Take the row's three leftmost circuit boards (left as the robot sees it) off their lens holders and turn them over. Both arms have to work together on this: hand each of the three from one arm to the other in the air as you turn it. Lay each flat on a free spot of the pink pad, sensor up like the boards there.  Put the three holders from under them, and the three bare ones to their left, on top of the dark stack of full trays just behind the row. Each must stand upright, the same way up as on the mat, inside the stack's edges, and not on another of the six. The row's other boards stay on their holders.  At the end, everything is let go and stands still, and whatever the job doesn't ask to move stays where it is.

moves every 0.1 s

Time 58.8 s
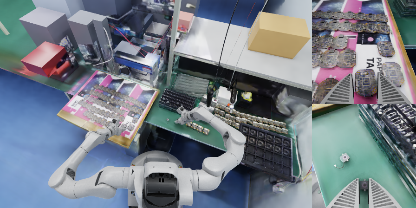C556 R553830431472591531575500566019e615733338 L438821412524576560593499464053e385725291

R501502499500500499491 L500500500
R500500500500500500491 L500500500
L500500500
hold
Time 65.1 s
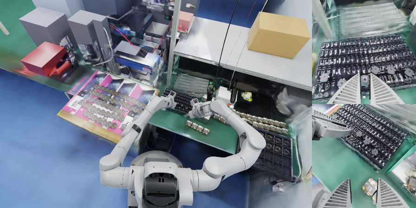C556 R573796426486591539595500533058e629716330 L545804464533577555586499450019e461732361

R499493486 L500495529501502500490
R499495494 L501498515
R499496499 L500497506
R498497501 L500498502
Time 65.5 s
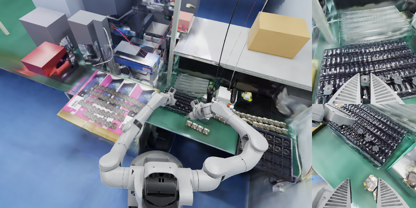C556 R573795423486591539595500532058e630715328 L545803470534576555586499448019e463725364

R498497501
R498497501
R498497501
R498498500
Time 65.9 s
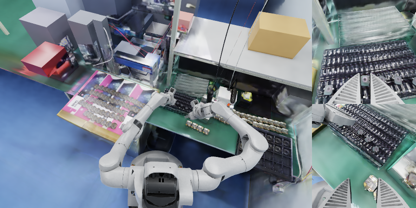C556 R573795423486591539595501532058e630715328 L545803470534576555586499448019e463725364

hold
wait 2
L500508500
L500515499501501501490
L500517499
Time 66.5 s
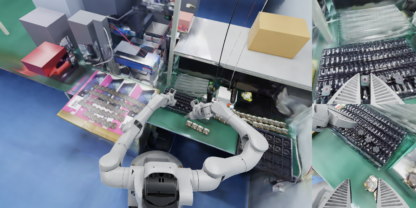C556 R573795423486591539595501532058e630715328 L546806470534576555585500448019e463725364

L499516499
L499510500
L499505499
hold
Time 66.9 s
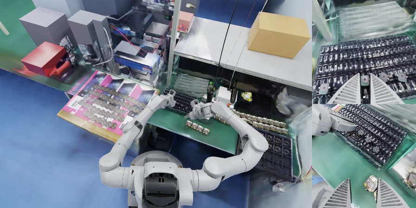C556 R573795423486591539595501532058e630715328 L545809470534576555585500448019e464726364

hold
L500500500500500500514
L500500500500500500512
L500500500500500500510
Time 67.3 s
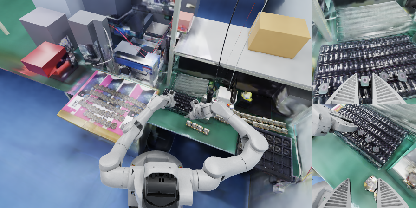C556 R573795423486591539595501532058e630715328 L545809470534576555585500448029e464726364

hold
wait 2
L499492497
L497485495
L484479490
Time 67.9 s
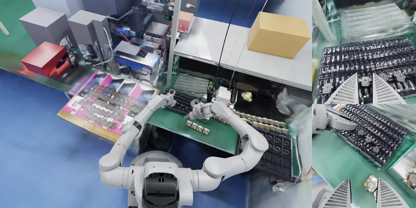C556 R573795423486591539595501532058e630715328 L544805469534576556585500448029e460728363

L470477486
L453483486
L444491486
L440494486499500500533
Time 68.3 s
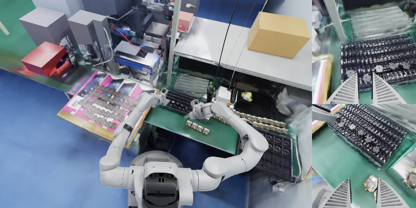C556 R573795423486591539595501532058e630715328 L527798465534576556585500448036e445734360

L441494486499500500533e449503486
L450495488499500501519e455496489
L451494493
L467495494
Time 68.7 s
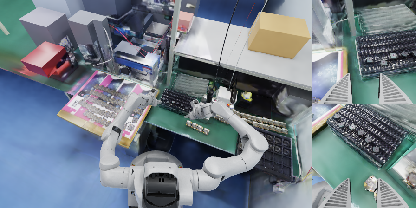C556 R573795423486591539595501532058e630715328 L508795461534576555585500448061e430735356

L477497494
L491499495e486493497
L497500497e491493499
L498497502
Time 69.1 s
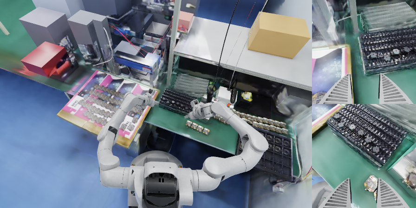C556 R573795423486591539595501532058e630715328 L504795460534577555585500448061e425733354

L499498502
hold
hold
hold
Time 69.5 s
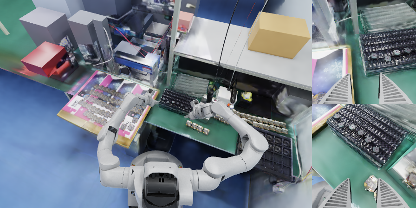C556 R573795423486591539595501532058e630715328 L504794460534576555585500448061e425733354

hold
hold
hold
hold
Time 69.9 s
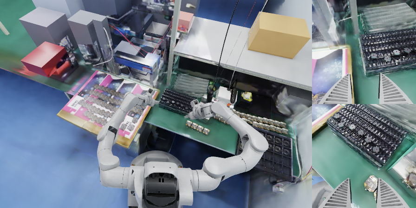C556 R573795423486591539595501532058e630715328 L504794460534576555585500448061e425733354

hold
hold
hold
hold
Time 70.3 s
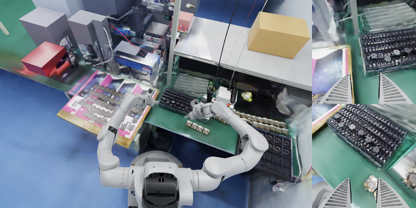C556 R573795423486591539595501532058e630715328 L504794460534576555585500448061e425733354

hold
hold
hold
hold
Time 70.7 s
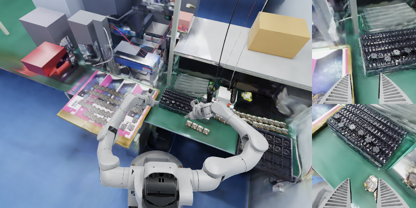C556 R573795423486591539595501532058e630715328 L504794460534576555585500448061e425733354

done
